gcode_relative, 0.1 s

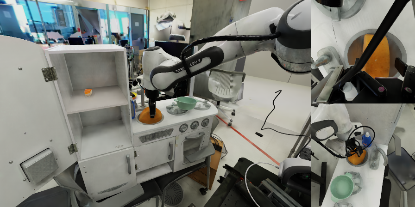R 762 -11 39, 16 -13 -98, -76 62 -21, 79. Camera 216 425 426, 69 -58 -43, -64 -77 0

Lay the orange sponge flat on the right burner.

G91 G1 X0.3 Y0.1 Z-0.3 A0.0 B0.1 C0.1 S39.9
